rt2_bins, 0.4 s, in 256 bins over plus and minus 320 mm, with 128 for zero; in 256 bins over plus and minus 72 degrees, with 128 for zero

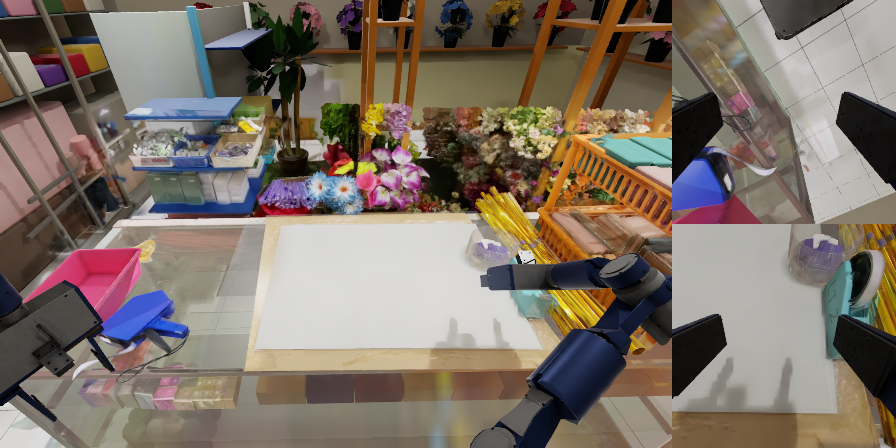R 617 -362 137, 67 0 -75, 0 -100 0, 86. L 388 450 123, -7 -11 -99, -88 48 1, 86. Base. Camera 111 1 659, 81 2 -58, 1 -100 -2

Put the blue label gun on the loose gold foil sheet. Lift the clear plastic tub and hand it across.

0 128 128 128 128 128 128 0 128 128 128 128 128 128 0 136 127 128
